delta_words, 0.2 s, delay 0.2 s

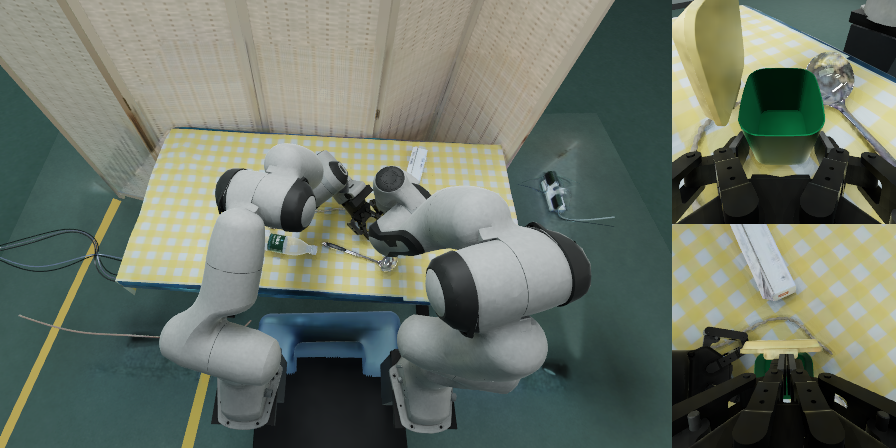R 209 989 586, 20 95 25, 75 2 -66, 1. L 169 1114 599, 63 55 -55, -65 0 -76, 60. Camera 1145, 2 87 49, 100 -3 0

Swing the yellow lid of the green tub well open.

R left 1 down 12 near 2 tipnear 3 tipleft 1 close 1 L left 3 down 1 near 2 tipaway 1 cw 1 close 40
